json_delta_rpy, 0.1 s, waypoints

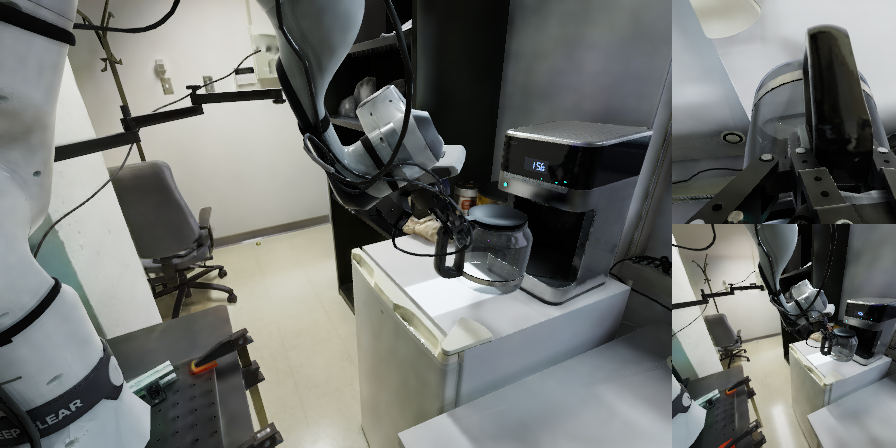R 675 103 174, 49 -10 -86, 21 98 0, 31. Camera 216 -391 510, 32 85 -41, 92 -39 -8

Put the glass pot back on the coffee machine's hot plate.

{"arm": {"position": {"x": 51.3, "y": -0.1, "z": -0.8}, "rotation": {"roll": 0.0, "pitch": 0.2, "yaw": 0.0}, "grip": 0.00}}
